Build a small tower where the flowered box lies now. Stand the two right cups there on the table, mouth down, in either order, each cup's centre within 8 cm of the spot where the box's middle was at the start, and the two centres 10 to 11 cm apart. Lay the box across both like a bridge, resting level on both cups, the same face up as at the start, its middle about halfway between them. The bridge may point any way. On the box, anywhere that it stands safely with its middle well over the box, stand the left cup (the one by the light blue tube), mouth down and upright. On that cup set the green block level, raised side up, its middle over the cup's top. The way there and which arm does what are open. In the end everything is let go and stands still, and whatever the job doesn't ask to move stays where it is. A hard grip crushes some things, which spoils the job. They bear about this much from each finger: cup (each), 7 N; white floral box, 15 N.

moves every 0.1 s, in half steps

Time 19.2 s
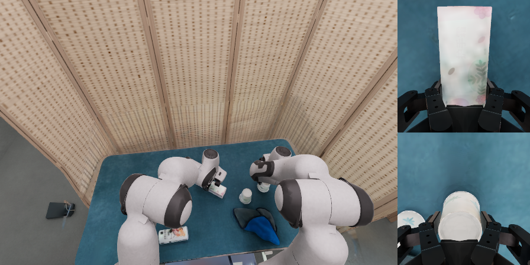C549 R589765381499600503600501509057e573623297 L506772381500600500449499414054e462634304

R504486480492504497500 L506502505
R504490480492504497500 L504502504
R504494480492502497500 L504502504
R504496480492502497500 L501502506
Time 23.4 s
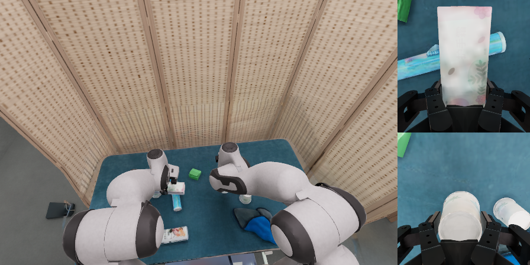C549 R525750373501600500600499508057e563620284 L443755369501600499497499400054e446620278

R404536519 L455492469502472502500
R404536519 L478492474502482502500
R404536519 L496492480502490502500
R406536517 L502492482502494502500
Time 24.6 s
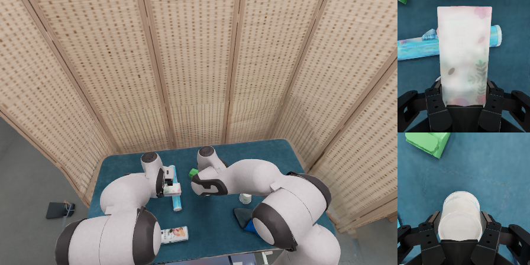C549 R501756373501600499600499508057e553624293 L438754365500600500507500400054e445618273

R460522516 L500504502
R460520514 L500504502
R458520514 L500504502
R462520514 L500504502
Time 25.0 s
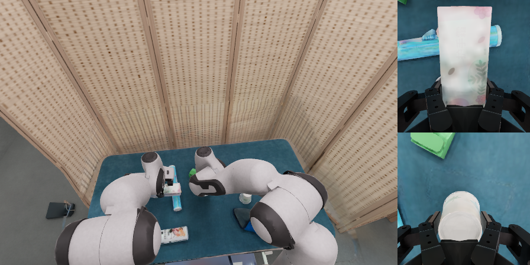C549 R498757373501600500600499508057e552625294 L438754365500600500507500400054e445618273

R468518515 L500504502
R473518513 L500504502
R477516514 L500504502
R479516514 L500502502
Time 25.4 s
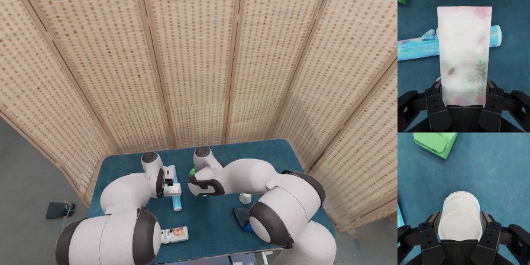C549 R497757373501600500600499508057e551626295 L438754365500600500507500400054e445618274

R479516512 L500502504
R479514512
R481514510
R487510509
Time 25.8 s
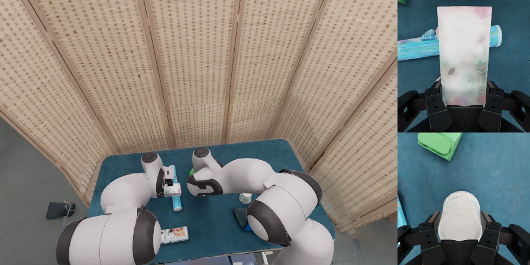C549 R495759374500600500600500508057e550626296 L438755365500600500507500400054e445619274

R495506508
R501502506
R504498502
R504496500
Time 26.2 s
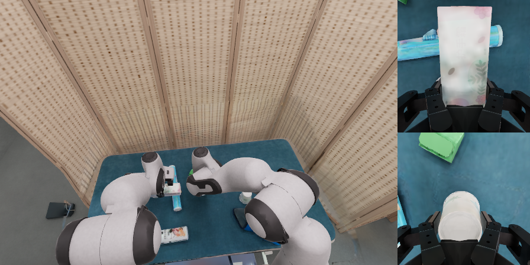C549 R494760375500600500600500507057e550627298 L438754365500600500507500400054e445619274

R504496498
R502496496
R502496496
R502496496
R502496496
R502496496
R502496496
R502496496
R504496496
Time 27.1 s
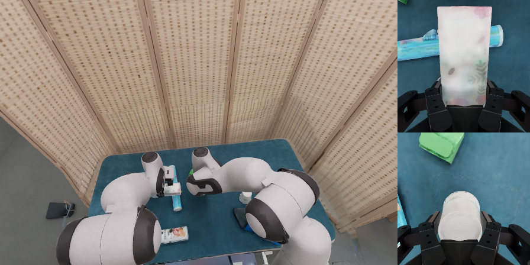C549 R494759375500600500600500507057e550627298 L438755366500600500507500400054e445619274

R504498496
R504500496
R504500496
R504502496
R502500496
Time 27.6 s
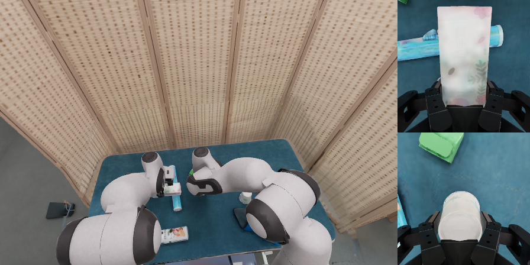C549 R494759375500600500600500507057e550627297 L438755366500600500507500400054e445619274

hold
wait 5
R498520502
R498540504
R495560506
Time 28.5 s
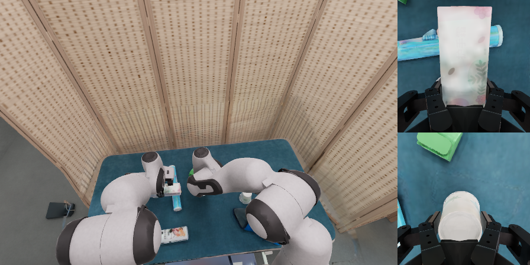C549 R495760374500600500600500508057e550627298 L438755365500600500507500400054e445619274

R491578511
R490584515
R488582517
R488560519
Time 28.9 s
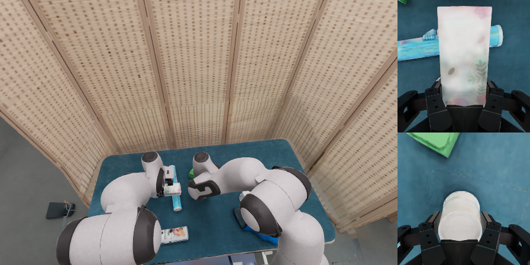C549 R495770373500600499600500509057e547630302 L438755366500600500507500400054e445619274

R490538519
R490522523
R490512523
R490510523502504500528
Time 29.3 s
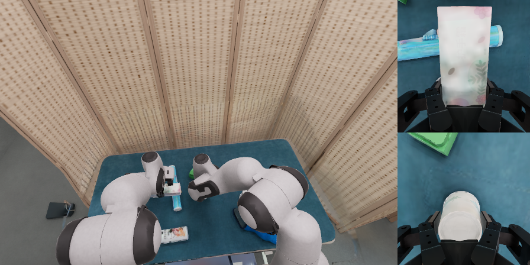C549 R495772373500600499600500509059e546632304 L438755366500600500507500400054e445619274

R490512521502504500528
R492512517502504500524
R495512514500502500515
R497510508500502500506
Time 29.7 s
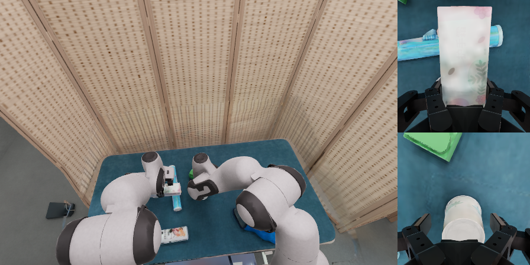C549 R494773375500600500600500508085e545633305 L438755366500600500507500400054e445619274

R500504504
hold
R500496498
R500496496
R500496496
R500496496
R500496496
R500468496
R500440496
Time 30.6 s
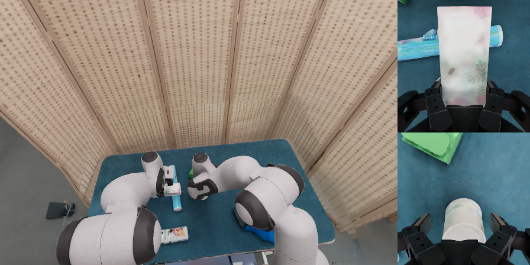C549 R493773377500600500600500507085e546633306 L438755366500600500507500400054e445619274

R521414492
R542394484
R567414475
R586442468
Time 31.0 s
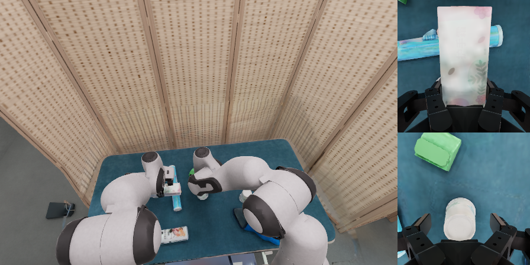C549 R497761378499600503600500506085e550628300 L438754366500600500507500400054e445619274

R594472461494498497500
R597490459492496499500
R593496459492496499500
R588494463494496501500
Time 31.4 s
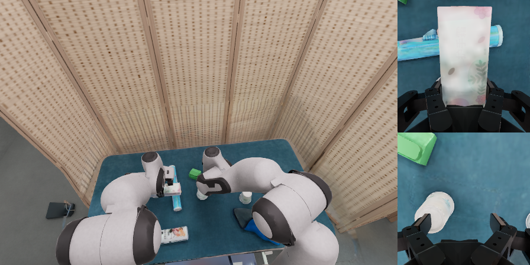C549 R510760376501600501600499506085e555625295 L438754366500600500507500400054e445619274

R584492464
R582490466
R580490468
R579490470
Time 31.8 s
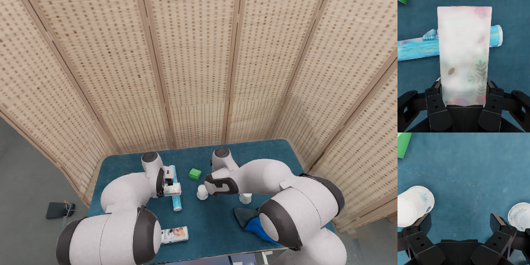C549 R521760374502600500600498506085e559623292 L438754366500600500507500400054e445619274

R579490470
R579490470
R579490470
R579492470
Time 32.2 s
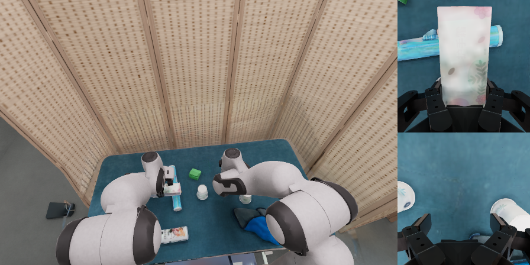C549 R533759372502600500600498506085e562621288 L438754366500600500507500400054e445619274

R579492472
R577492472
R577492472
R575492471
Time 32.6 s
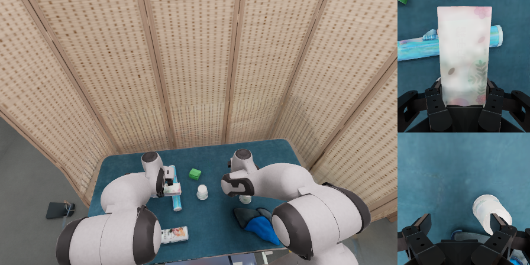C549 R545759370502600500600498506085e566620285 L438754366500600500507500400054e445619274

R553492475
R547492477
R540494478
R540494478
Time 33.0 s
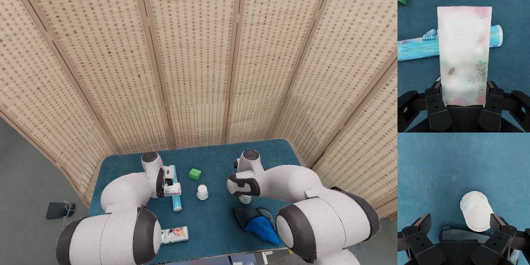C549 R552758369502600500600498506085e568619283 L438754366500600500507500400054e445619274

R534496479
R530494481
R526494482
R524494482
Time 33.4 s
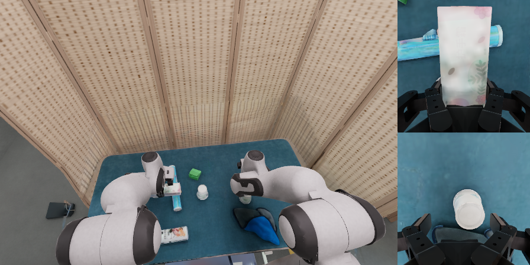C549 R556758368502600500600499506085e569619282 L438754366500600500507500400054e445619274

R524496482
R524496482
R524496482
R520496484
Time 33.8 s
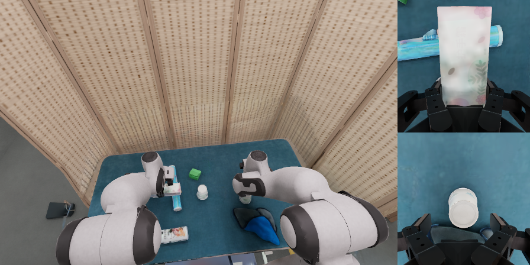C549 R559758367501600499600499506085e570618281 L438754366500600500507500400054e445619274

R514496485
R507496487
R505496486
R503496486
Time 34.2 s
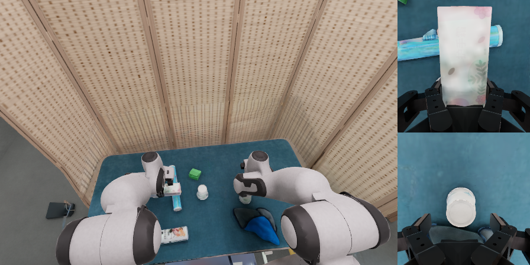C549 R560758367501600500600499507085e570618280 L438754366500600500507500400054e445619274

R503496488
R501496492
R500498496
hold
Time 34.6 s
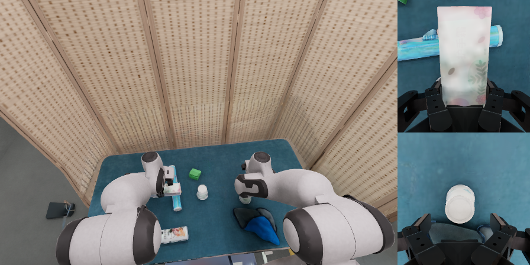C549 R561758365500600500600500508085e570618279 L438754365500600500507500400054e445619274

hold
hold
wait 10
R500526504
R500550504
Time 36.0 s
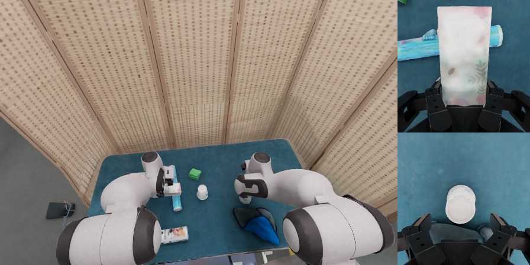C549 R560758366500600501600500507085e570618280 L438754365500600500507500400054e445619274

R498572504
R500586502
R500568502498500498472
R500542502498498498472
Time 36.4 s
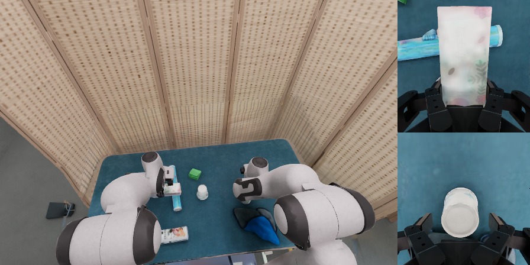C549 R560769365500600500600500507076e568621289 L438754365500600500507500400054e445619274

R500518504500498500476
R497500508500498500486
R497494510500498500495
R499494508
